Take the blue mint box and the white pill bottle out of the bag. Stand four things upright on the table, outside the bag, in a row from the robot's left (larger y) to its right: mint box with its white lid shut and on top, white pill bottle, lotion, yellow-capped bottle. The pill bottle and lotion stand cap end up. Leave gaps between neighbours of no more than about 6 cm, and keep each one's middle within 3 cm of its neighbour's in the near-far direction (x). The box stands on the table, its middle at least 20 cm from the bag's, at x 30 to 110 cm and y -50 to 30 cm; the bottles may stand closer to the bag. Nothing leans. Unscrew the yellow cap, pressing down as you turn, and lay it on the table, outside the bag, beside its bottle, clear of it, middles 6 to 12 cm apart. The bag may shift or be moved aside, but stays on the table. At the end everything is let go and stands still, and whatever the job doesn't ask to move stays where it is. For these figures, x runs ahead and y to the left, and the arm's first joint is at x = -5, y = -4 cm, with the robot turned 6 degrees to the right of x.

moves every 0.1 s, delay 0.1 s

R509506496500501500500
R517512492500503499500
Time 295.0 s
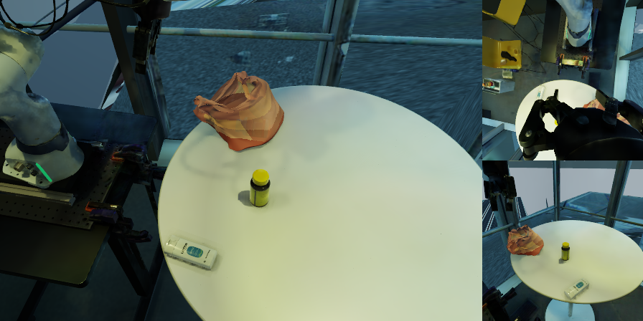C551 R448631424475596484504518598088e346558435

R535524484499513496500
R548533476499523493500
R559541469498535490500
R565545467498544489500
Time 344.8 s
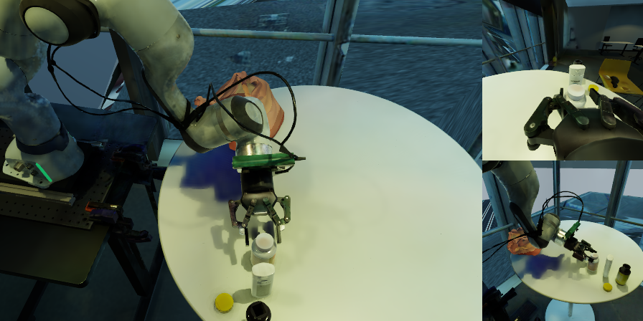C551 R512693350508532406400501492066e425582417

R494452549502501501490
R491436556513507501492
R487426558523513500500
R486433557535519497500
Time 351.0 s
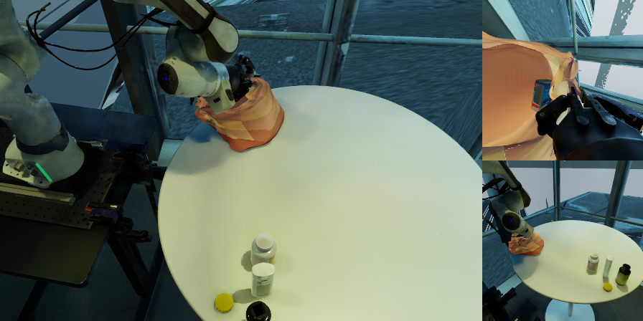C551 R512684482562549562525413543012e403564429

R501504501500500501491
R501503499500500500492
R501502499500500500492
hold
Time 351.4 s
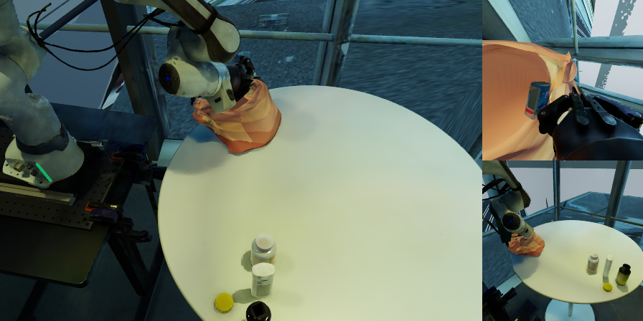C551 R513686483561549562526413543008e404565429

hold
hold
hold
R503496505496500502492
R506493510491499505492
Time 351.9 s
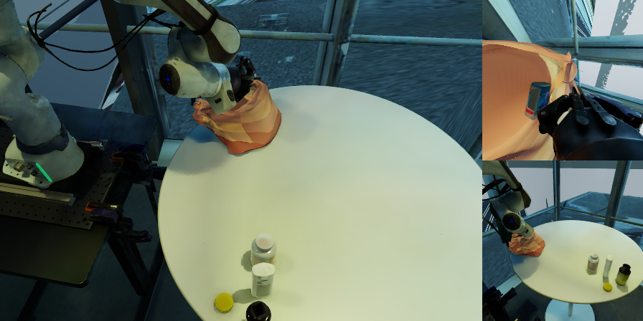C551 R513686483561549562526414543008e405565430

R512486516487499505493
R515480521486498504493
R515475519489497496493
R512474514492497488493
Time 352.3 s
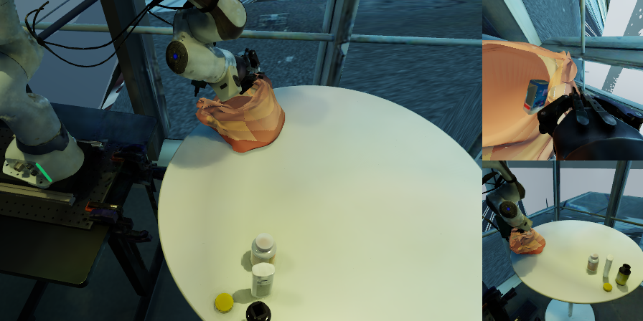C551 R517681487559559555527421555008e404565433

R508476507494496482493
R505478500494496477493
R501478499495496476493
R496478499496496477493
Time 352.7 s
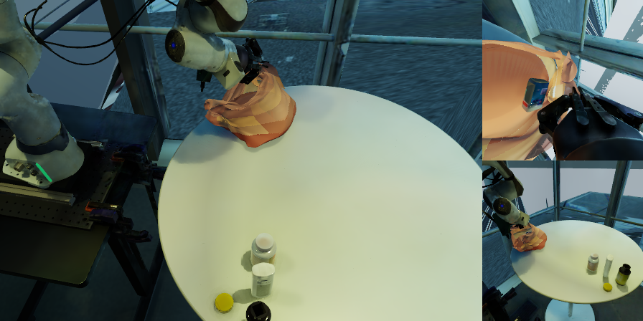C551 R519677490566553554513422561008e404564435

R489482499497497481493
R485484499498498484493
R486486499499499489493
R488487499500499492493
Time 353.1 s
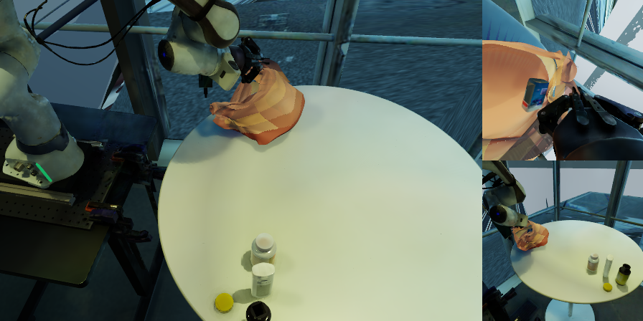C551 R519675491573543554499423564008e402564435

R491487498500499495493
R493488498500499496493
R494489498501500497493
R493490498501500497493
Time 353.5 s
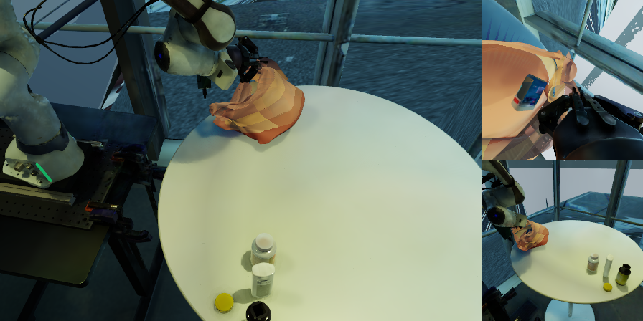C551 R518674491574541554496424565008e401563435

R493492498
R495494498
R497496499
hold
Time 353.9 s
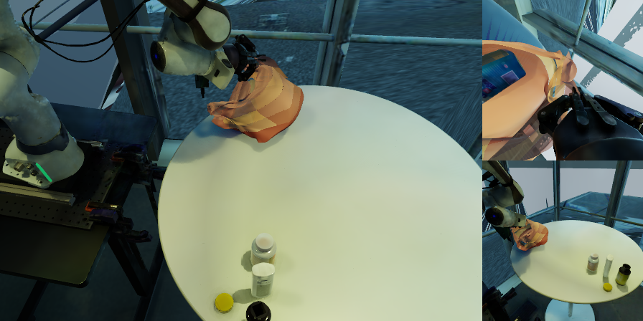C551 R517672490574539554494423564008e398562435

hold
R502502501
R502503501
R502503501
R502503501
R502503501
R502503501
R502503501
R502502501
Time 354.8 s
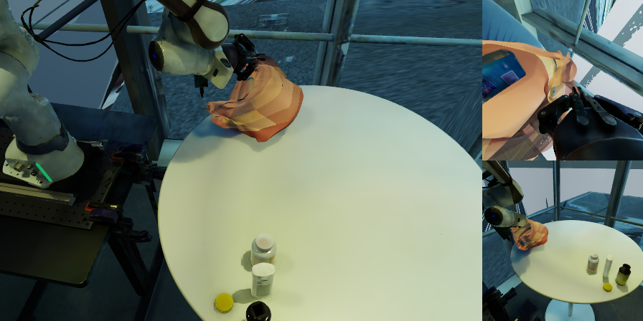C551 R516672490575539554494423564008e397561435

R502501500
R502500500
R502499500
R502499500
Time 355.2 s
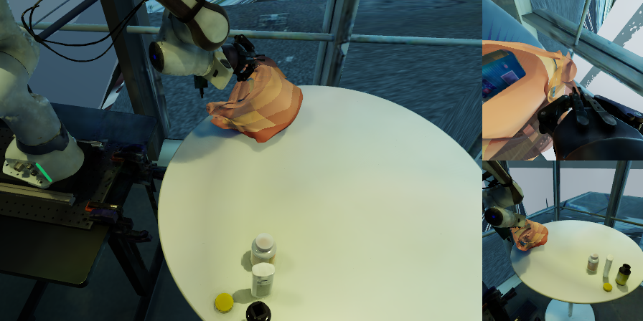C551 R516672490574539554494423564008e398562435

R510499499501500504493
R518500497501500508493
R529503495502500514493
R538506493502500518493
R545511493503500521493
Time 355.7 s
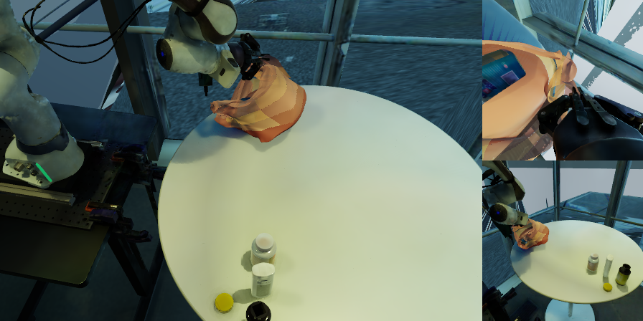C551 R521672490571543555498422563008e401563435

R549516493503501522493
R549522494503502522493
R547524494503503521493
R535519496502504516493
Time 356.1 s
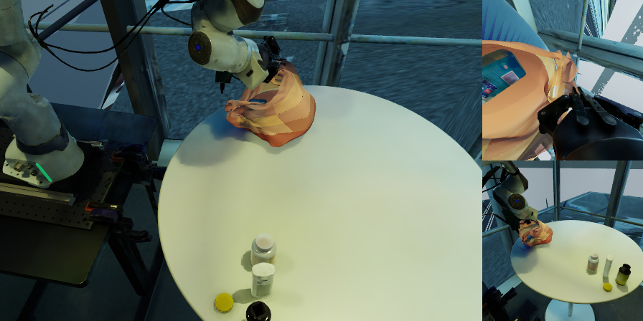C551 R533675488560554558512422561008e410568433

R530518497502504514493
R525516498502503513493
R520511498502503511493
R512509493505503505493
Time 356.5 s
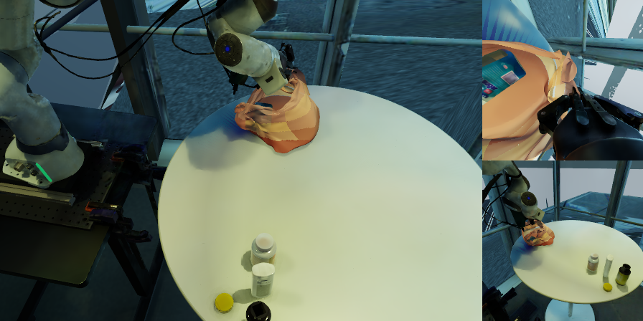C551 R541681487553561559524423559008e418574432

R505507491507502501493
R501506490509502499493
R500503492508501498493
R498502493507500497493
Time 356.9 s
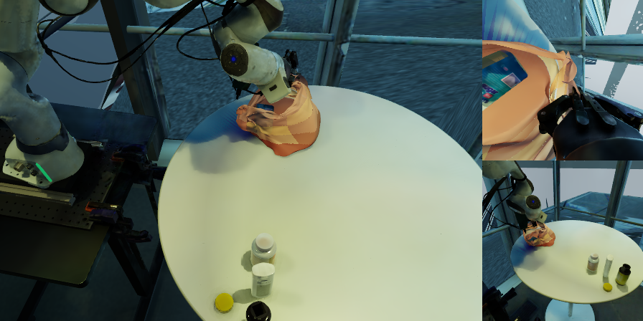C551 R543684484553559561526420554008e421577430

R496501495507500497493
R495501495507500497493
R493502495507499497493
R492502495507499498493
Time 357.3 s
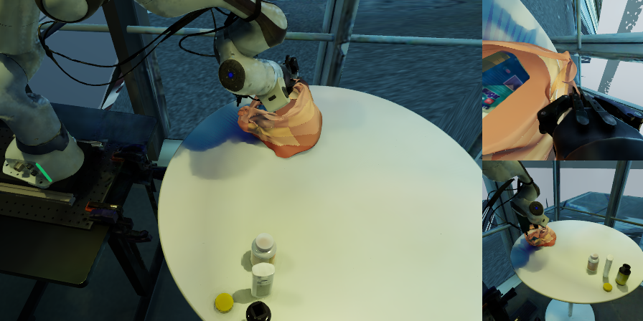C551 R543685482555553564524416549007e422578427

R492501497505499499493
R492499499
R492498501
R492497502
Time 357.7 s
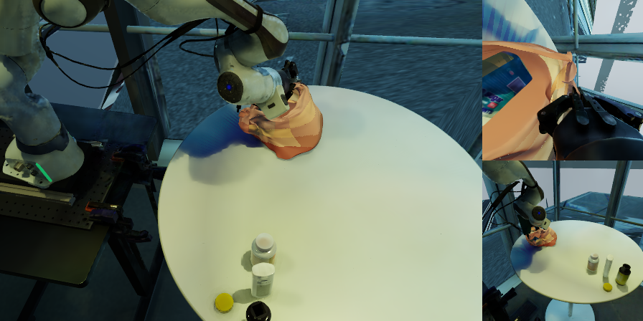C551 R543686480556549567522414546007e423579425

R492497502
R492497502
R493497501
R494497500
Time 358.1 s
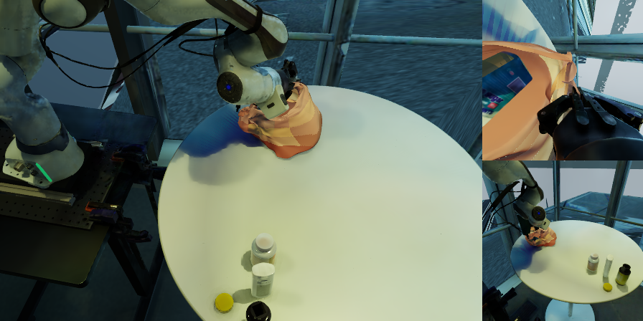C551 R542686481556549567522413545007e423578424

R496497499
R497497499
R498498499
hold
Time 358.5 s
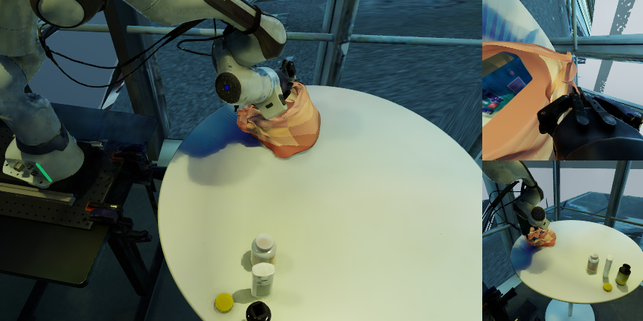C551 R541686481555549567522413545007e422578424

hold
hold
hold
hold
R501500500500501500540
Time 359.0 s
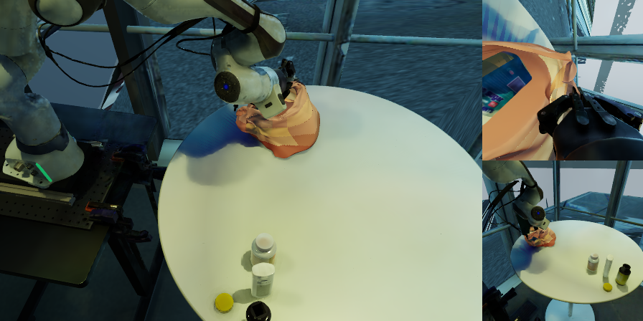C551 R541686481555549567522413545007e422577424

R501500500500501500540
R501500500500500500540
R501500500499500500531
R501500500499500500522
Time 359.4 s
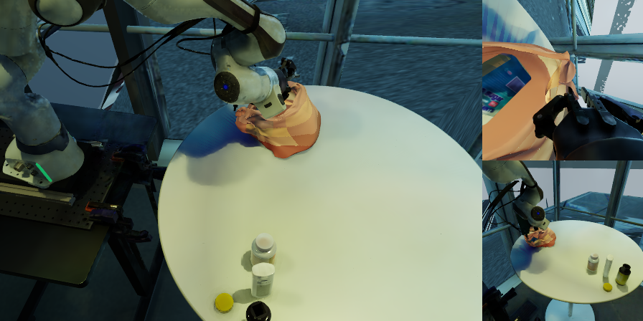C551 R541686481556549567522413544036e422577424

R501500500499500500514
R501500500499500500505
hold
hold
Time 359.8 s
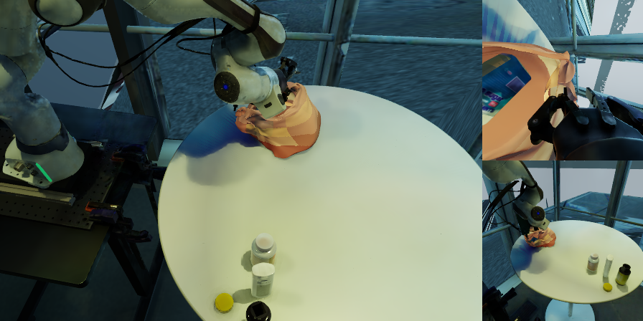C551 R541686481556549567522413544050e422577424

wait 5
R494495491
R487488483
R479472474
R472458469
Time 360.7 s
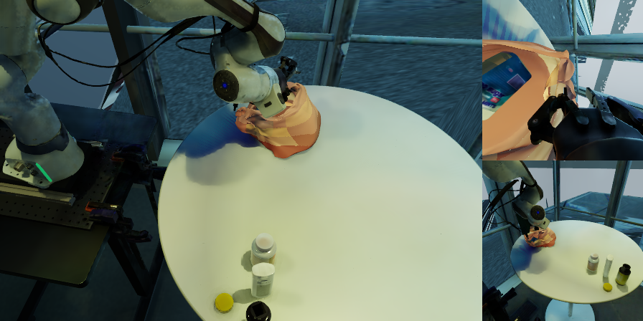C551 R540684479556549566522414546050e420576424

R471450474497490497520
R472448482492482493520
R472459489486470489516
R472472493481462486507
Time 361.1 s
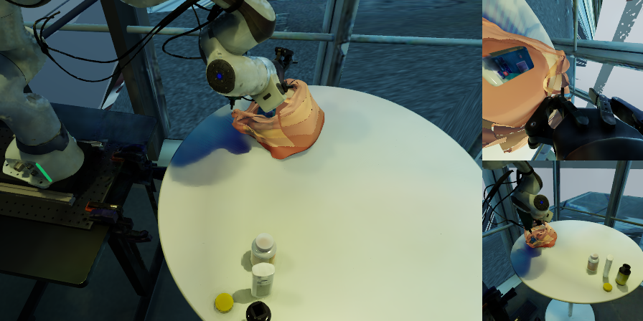C551 R536671472553551568511417554066e411569424

R471486493478457485500
R472495491476455484500
R475500490475453484500
R477503490475452484500
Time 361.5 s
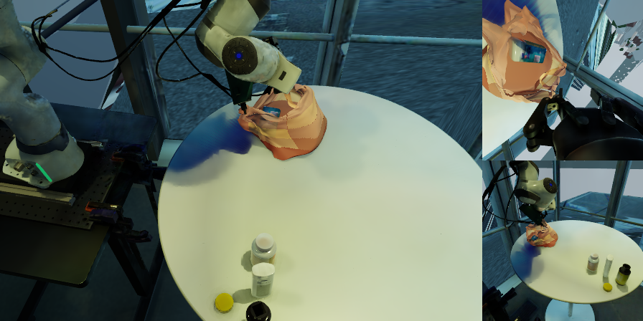C551 R528665469531563571472435570070e405565424

R478506491475451486500
R479510492474451487500
R483514493473451488500
R486518494472451489500
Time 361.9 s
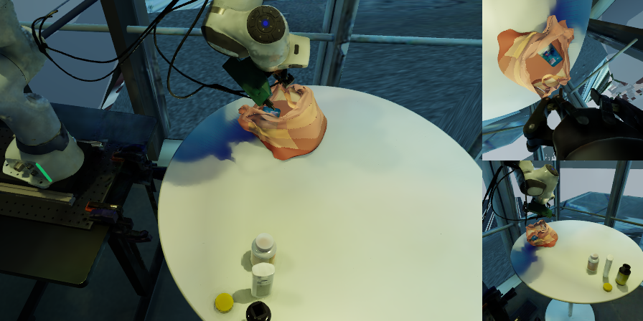C551 R521667466510580559430463562070e405565424

R490524494471452492500
R493528494471453494500
R497534495478465497500
R500538496486476500500
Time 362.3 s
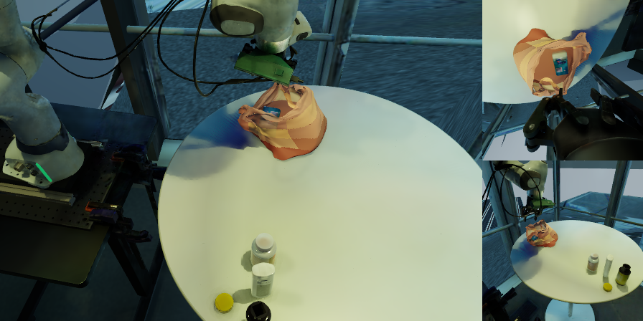C551 R517672465498595532405488530070e407566427

R501530494493487502500
R504521493497493502500
R506512493499496501500
R506507495
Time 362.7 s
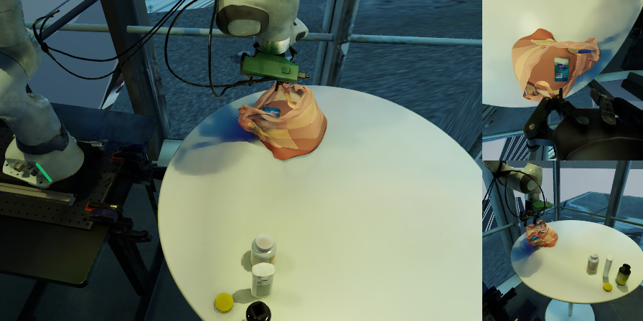C551 R516679465494597522402490517070e411568429

R505505497
R505505498
R504505498
R502505499
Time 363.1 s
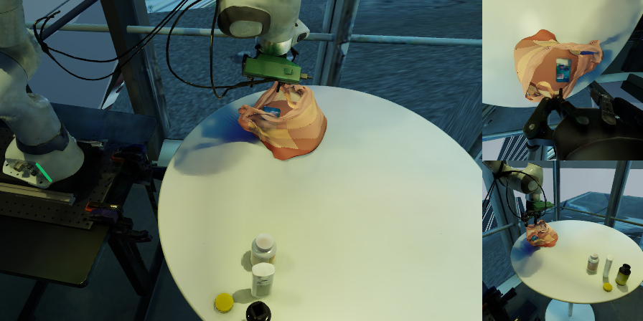C551 R517679464494597522402490516070e412569429

R501503499
hold
hold
R498498500
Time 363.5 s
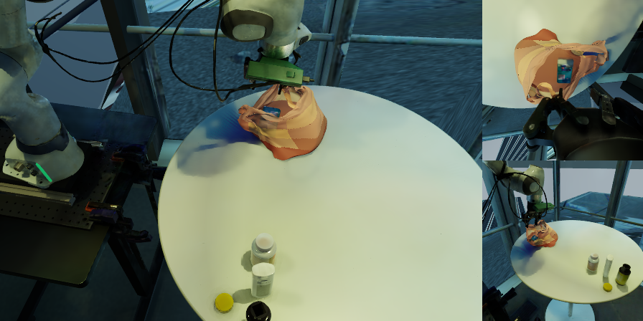C551 R518681464494597522402490515070e413570429

R497498500
R497498500
R497499500
R498499500
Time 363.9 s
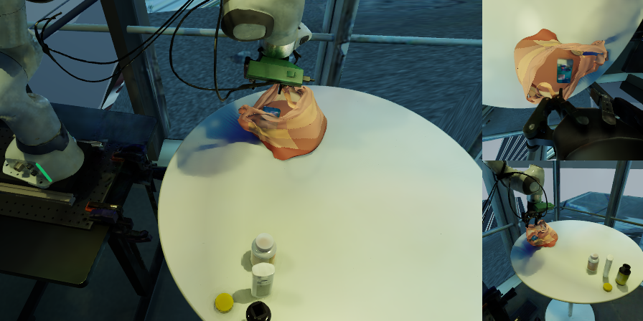C551 R518681464493597522402489515070e413570429

R498499500
R498499500
hold
R502508497
R505518494500502499500
R509532491500503497500
R512545490500505496500
R512549491500505495500
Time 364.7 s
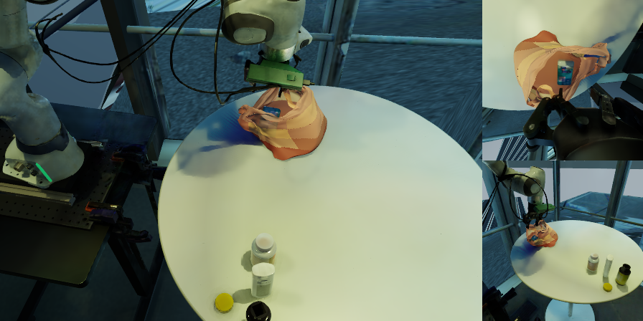C551 R518684462493597522402490516070e415571428

R509551494500505496500
R506547497499504496500
R505541499499503497500
R504532500499503497500
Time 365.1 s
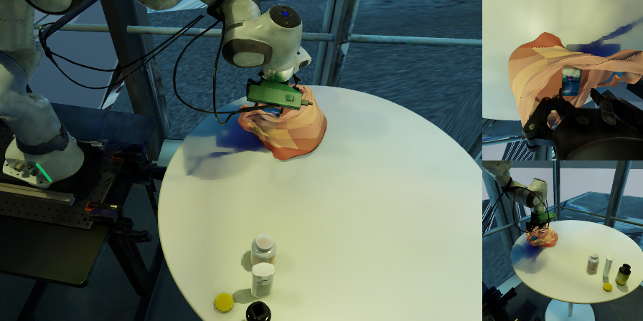C551 R520697460496598522402492519070e420575427

R504527501500503497500
R503523501500503497500
R502521500500503498500
R502519500499503498500
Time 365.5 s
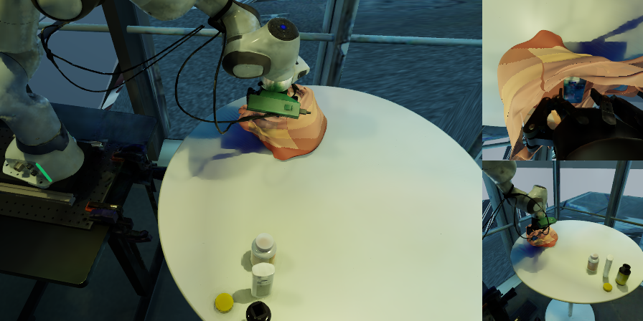C551 R521704460497598522402493519070e423578427

R502516499499502498500
R503515500499502498500
R503515500500503498500
R503515500500503498500
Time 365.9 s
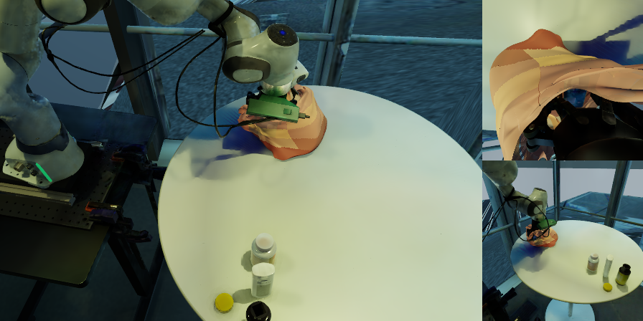C551 R520708460497598522402492519070e424579427

R503514500500503498500
R503512500500503498500
R503509500500502498500
R503507500500502497500
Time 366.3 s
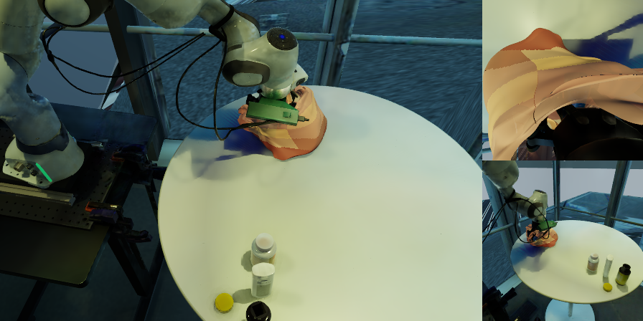C551 R520710460497598522402492519070e425580427

R503506500500502497500
R503505500500502498500
R502506500500502498500
R501505500500502498460
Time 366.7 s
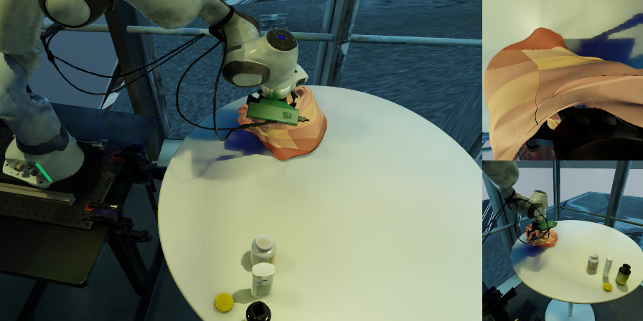C551 R521710460498598522402493520070e425581427

R500504500500502499460
R500502500499502500460
R500500500499501500460
R500500500500501500460
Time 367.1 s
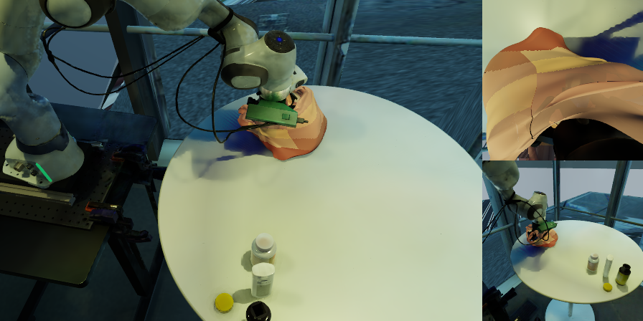C551 R521712460499598522402494521057e426581427

R499500500500500500460
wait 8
R499488500
R499476500
R499451500
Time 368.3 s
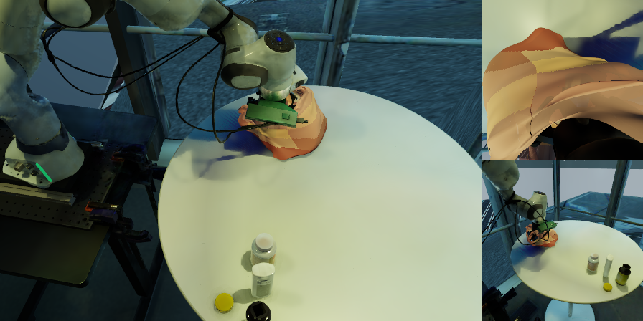C551 R521711460500598522403495522057e425580427

R498429500
R496409498496498503490
R495398497492497505490
R494399486483494508490
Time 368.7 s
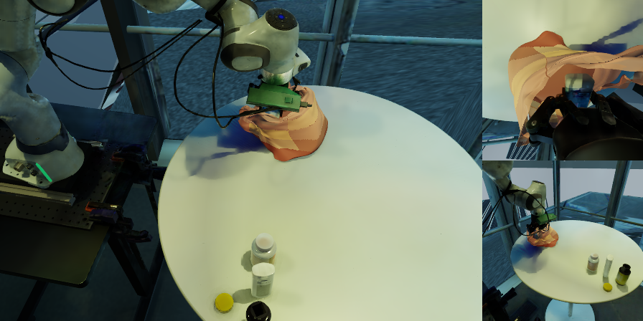C551 R521691459499598518402495520057e418574429

R495406477475491510490
R496428461470490510490
R498447450468490510490
R498469432464488509490
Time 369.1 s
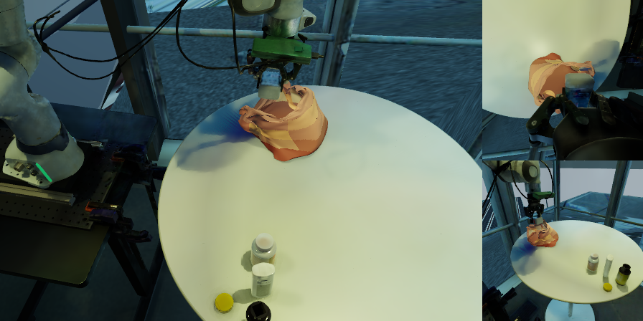C551 R519669452491599493401492512057e411569431

R497483418461487508490
R497495412458485505490
R496502410457483503490
R492509411458482499490
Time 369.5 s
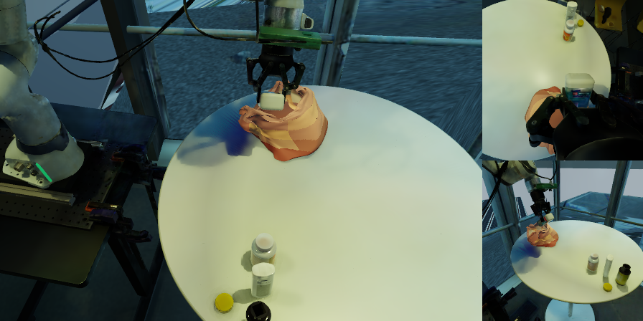C551 R518664427490587452401489501057e412569434

R489512412459480496490
R488517414462477491490
R485519415464475488490
R484528424470473485490
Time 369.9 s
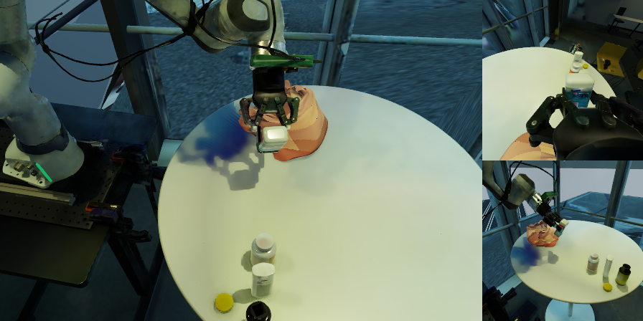C551 R517670395512552415402491480057e412569433

R484537434474473483490
R488549447481476485490
R494559457487480487490
R504560470493487490490
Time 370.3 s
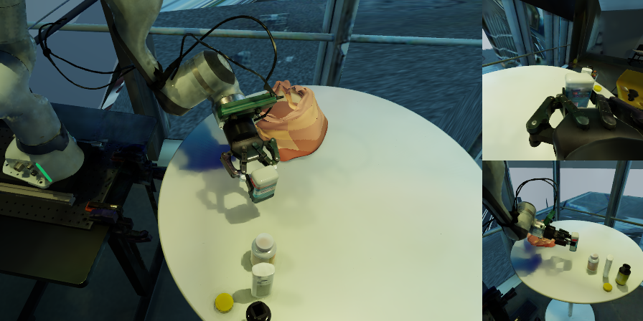C551 R511685376542527413410496456057e414571431

R512556478496493493490
R516541486497497495490
R519527491496500495490
R519511493496501495490
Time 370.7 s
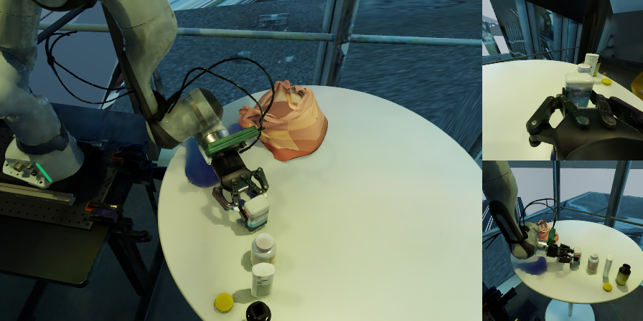C551 R510701372548525416414498450057e423578430

R518502494497501495490
R514501496499501497490
R512501496499501497490
R512501496499501497490
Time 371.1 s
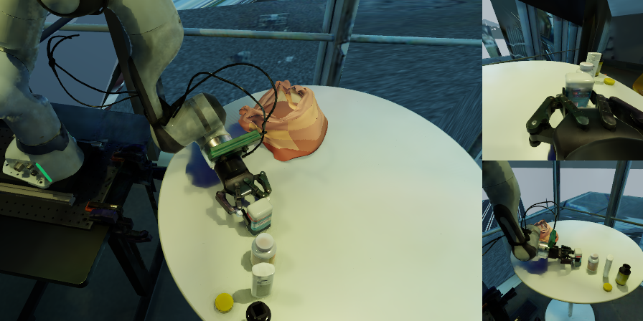C551 R512702372549523416414498450057e426581430

R512501496499501497490
R510501497
R507502497
R503502498
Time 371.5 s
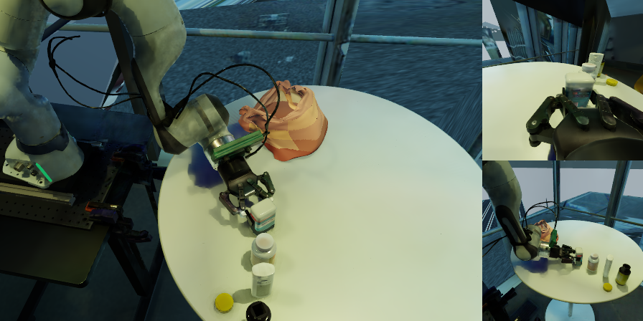C551 R515702371549521415413500450057e427582430

R500502499
R498502500
R498502500
R498502500
